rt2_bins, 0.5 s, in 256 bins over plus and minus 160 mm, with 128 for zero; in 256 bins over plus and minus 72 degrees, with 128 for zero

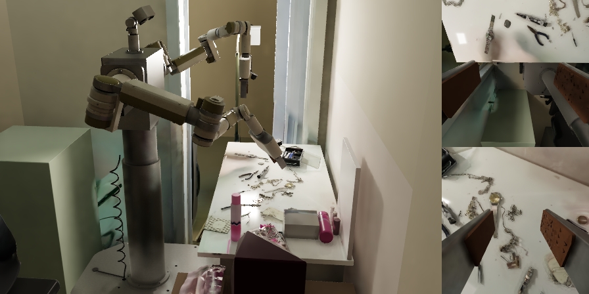R 570 33 168, 47 35 -81, 51 -86 -7, 53. L 404 373 374, -2 0 -100, -2 -100 0, 84. Camera 523 -1775 890, -10 93 -34, 99 11 0

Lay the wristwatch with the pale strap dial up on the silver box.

0 161 210 69 129 111 138 96 128 128 128 128 128 128 0
